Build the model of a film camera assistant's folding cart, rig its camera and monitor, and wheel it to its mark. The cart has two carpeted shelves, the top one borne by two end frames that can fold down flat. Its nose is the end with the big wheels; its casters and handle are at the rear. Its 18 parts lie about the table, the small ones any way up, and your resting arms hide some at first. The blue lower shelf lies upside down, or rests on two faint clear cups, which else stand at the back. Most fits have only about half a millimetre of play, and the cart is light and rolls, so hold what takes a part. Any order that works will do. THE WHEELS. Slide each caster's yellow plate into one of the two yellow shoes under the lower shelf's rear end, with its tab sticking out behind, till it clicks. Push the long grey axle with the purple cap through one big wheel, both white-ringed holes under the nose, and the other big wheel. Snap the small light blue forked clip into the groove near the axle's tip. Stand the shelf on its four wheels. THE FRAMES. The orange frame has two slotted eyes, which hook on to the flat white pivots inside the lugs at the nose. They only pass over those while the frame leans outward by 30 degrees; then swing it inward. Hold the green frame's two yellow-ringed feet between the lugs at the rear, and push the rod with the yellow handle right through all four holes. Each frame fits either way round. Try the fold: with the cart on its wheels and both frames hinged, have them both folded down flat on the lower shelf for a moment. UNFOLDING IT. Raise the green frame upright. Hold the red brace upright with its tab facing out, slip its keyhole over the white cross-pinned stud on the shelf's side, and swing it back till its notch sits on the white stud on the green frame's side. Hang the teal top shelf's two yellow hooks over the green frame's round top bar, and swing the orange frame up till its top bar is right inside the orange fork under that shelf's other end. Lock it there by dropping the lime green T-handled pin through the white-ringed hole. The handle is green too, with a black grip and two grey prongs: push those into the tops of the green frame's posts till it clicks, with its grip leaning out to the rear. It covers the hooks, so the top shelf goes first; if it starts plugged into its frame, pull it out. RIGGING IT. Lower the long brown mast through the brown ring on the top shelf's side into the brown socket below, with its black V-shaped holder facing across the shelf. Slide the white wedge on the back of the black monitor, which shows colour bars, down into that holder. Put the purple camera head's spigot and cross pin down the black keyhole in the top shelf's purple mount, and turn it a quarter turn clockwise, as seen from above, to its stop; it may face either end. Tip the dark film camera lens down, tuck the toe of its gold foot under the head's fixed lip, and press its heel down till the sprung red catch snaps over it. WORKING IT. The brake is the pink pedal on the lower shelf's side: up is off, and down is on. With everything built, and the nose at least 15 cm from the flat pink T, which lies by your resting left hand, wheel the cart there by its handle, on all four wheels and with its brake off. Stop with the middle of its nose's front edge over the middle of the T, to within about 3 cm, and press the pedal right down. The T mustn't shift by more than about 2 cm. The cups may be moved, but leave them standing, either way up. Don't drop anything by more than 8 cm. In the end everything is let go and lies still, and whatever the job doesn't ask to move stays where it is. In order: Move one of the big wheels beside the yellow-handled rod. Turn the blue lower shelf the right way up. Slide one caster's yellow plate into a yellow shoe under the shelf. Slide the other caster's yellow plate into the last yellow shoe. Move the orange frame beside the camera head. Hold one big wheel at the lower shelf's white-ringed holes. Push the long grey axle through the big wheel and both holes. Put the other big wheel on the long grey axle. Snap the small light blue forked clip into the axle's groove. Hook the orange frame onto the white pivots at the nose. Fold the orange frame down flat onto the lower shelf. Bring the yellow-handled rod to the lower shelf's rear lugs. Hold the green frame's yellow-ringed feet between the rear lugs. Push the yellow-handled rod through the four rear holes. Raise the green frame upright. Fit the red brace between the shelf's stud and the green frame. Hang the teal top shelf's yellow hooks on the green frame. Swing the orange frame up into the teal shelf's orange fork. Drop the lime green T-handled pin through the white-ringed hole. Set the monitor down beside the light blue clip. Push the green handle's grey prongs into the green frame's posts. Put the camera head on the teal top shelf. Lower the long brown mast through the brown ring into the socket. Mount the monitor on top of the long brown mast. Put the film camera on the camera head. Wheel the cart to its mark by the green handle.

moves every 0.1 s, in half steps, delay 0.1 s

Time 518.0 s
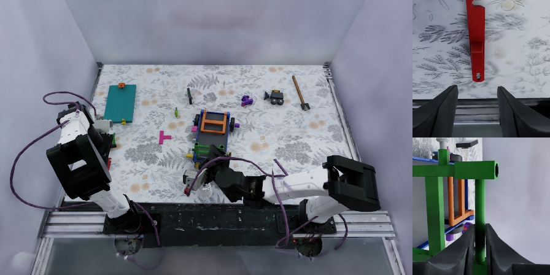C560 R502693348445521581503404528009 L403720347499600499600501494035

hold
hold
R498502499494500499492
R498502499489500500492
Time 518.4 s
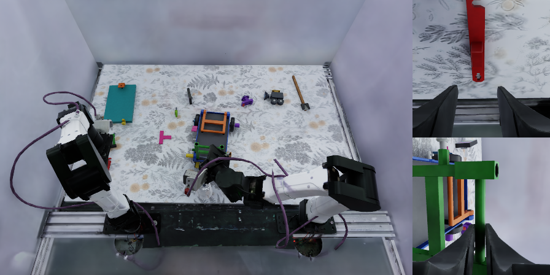C560 R502693348445521581503404527009 L403720347499600499600501494035

R498502499485500500492
R498500499480500502492
R497500501477500503492
R497500503477500503492
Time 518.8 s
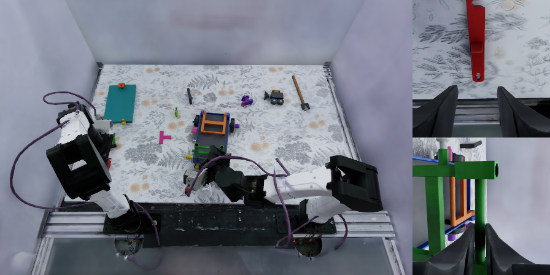C560 R502693348444525579503405532009 L403720347499600499600501494035

R497500503481500503492
R498500504487500501492
R498500504490500502492
R498500504493500501492
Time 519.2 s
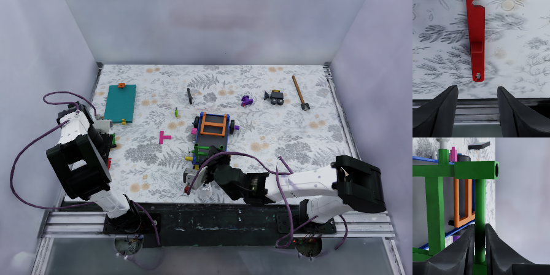C560 R501693347444528578503407536009 L403720347499600499600501494035

R498500504493500501492
R499500502493500501492
R499500502
hold
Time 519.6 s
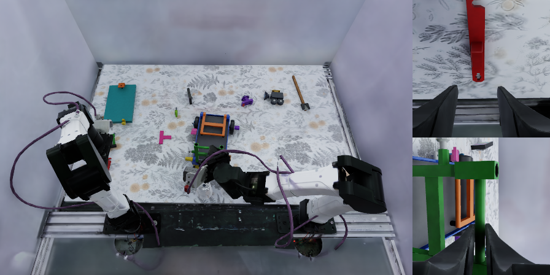C560 R501693348444530577504408539009 L403720347499600499600501494035

hold
hold
hold
hold
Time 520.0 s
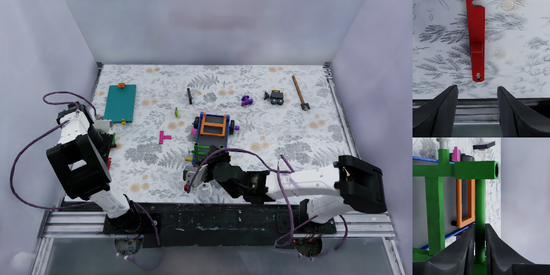C560 R501693348444531577504408540009 L403720347499600499600501494035

R500498500504500500492
R500498500509500500492
R498500499514500497492
R500500500519502497492
R502502501520502498492
R502502501521502496492
R503500499518502499492
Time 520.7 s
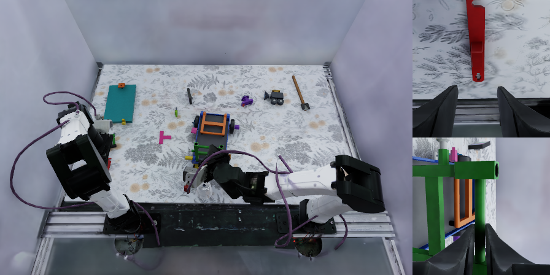C560 R501693348444527578504406535009 L403720347499600499600501494035

R503500499514502497492
R503500497512502498492
R503500497509502500492
R503502497509500500492
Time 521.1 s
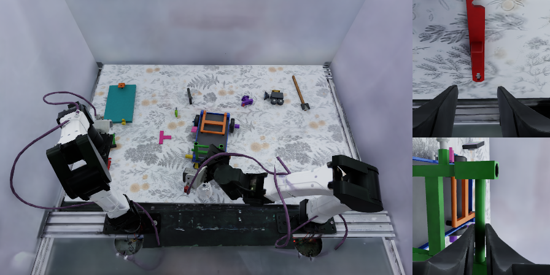C560 R501693349444525579503405532009 L403720347499600499600501494035

R502504496507500499492
R502500501
hold
hold
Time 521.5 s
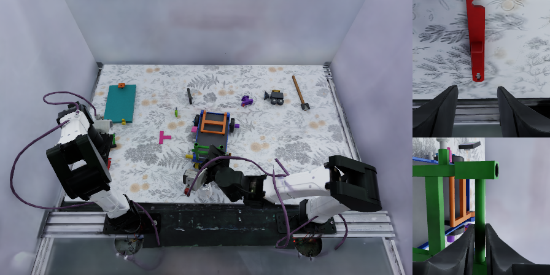C560 R501693348444523580503404529009 L403720347499600499600501494035

hold
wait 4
L500516500
L498532499499498502500
L499532497
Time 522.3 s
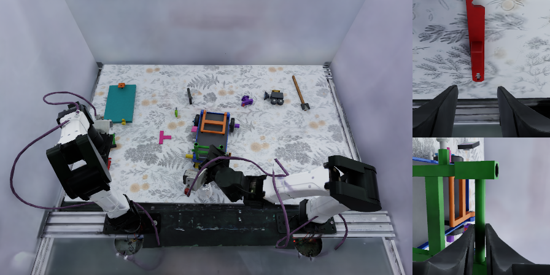C560 R501693348444522580503404529009 L403721347499600498600501494035

L497536503
L494536508
L494540508
L495540507
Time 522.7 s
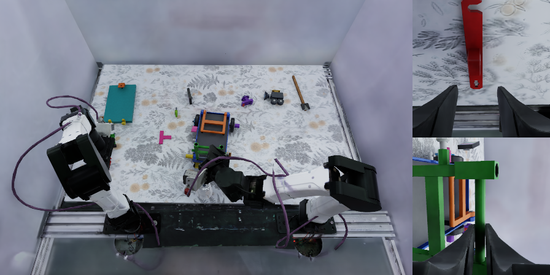C560 R501693348444522580503404529009 L404725346499600498600501494035

L495530507
L495528507
L495526507
L496530505
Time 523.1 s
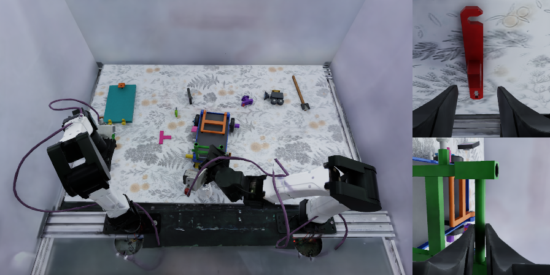C560 R501693348444522580503404529009 L403728347499600499600501494035

L497532503
L497526503
L497520503
L496514505
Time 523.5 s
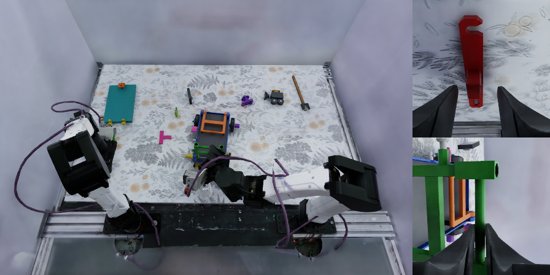C560 R501693348444522580503404529009 L403730346499600499600501494035

L497512503
L497512501
L497512501
L499510502
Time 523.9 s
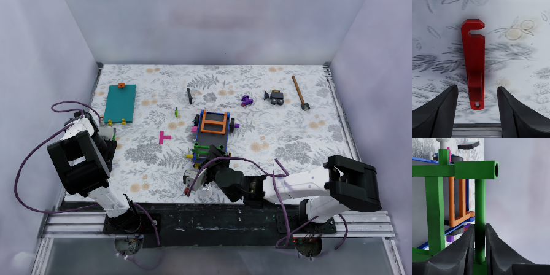C560 R501693348444522580503404529009 L403731347498600499600502495035

L500508500
hold
hold
hold
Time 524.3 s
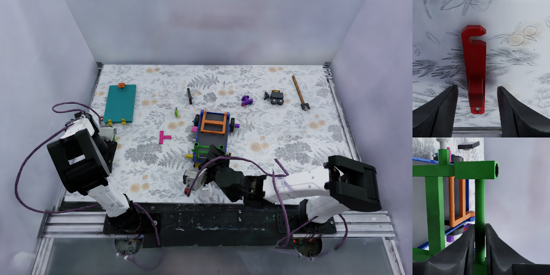C560 R501693348444522580503404529009 L403732347499600499600501495035

hold
L500498500500498500464
L500498500500498500464
L500498500500498500476
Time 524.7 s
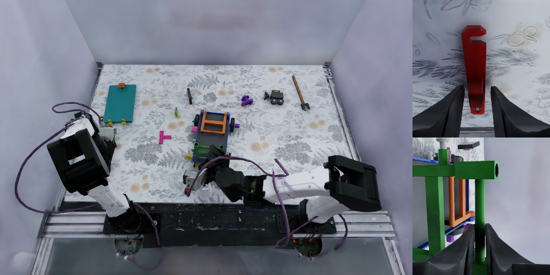C560 R501693348444522580503404529009 L403732347499600499600501495011

L500498500500498500489
L500498500500498500489
L500498500500500500489
hold
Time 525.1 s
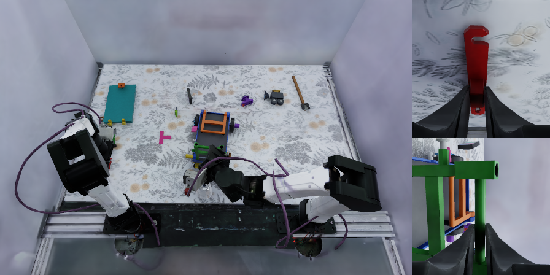C560 R501693348444522580503404529009 L403732347499600499600501496011

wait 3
L500480500
L500462500
L501452503500514500490
L500444504502528501490
L504454502504544502490
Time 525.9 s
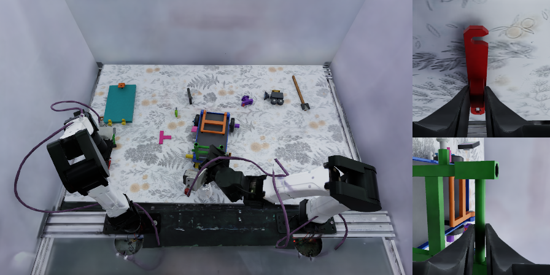C560 R501693348444522580503404529009 L403729347499600498600501494011

L507468499502554501490
L509480500502560501490
L511488500500564500490
L513492499500566500490
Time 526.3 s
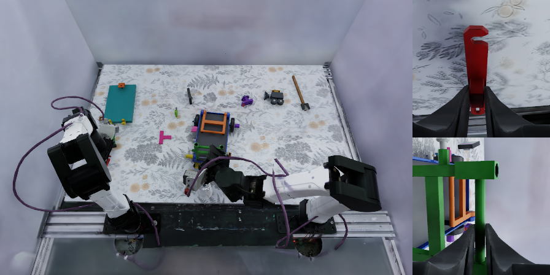C560 R501693348444522580503404529009 L403725347498600499596502472011

L515494496500566500490
L514494493500568500490
L513494495500568500490
L512496497498568499490
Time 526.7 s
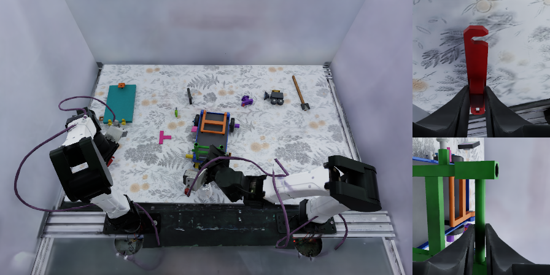C560 R501693348444522580503404529009 L404725345497600500585502447011

L514496497498568499490
L515498496498566499490
L516498494498566499490
L515496496498566499490
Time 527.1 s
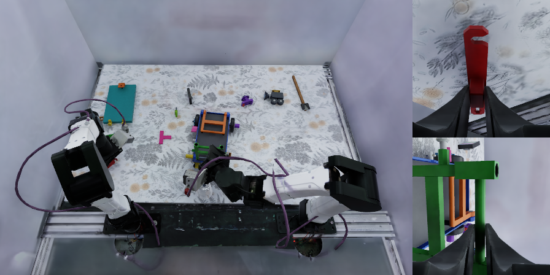C560 R501693348444523580503404529009 L405725344498600500568502426011

L517496496498568499490
L517498496498568499490
L518498495498568499490
L516498494498568499490
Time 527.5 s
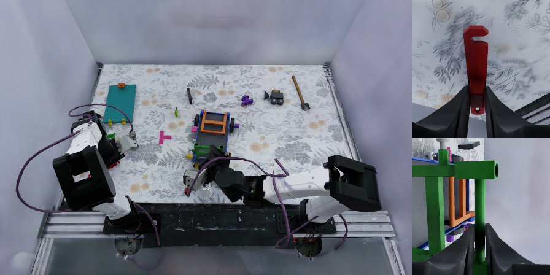C560 R501693348444523580503404529009 L406725343498600501545502411011

L516498494498568499490
L518502495498566499490
L518504495496566498490
L517514496496554498490
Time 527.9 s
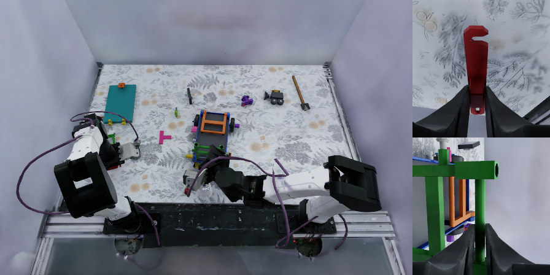C560 R501693348444523580503404529009 L407725342498600502520502402011

L514520497497542497490
L513522499499532497490
L511516505501524498490
L508516508503516499490
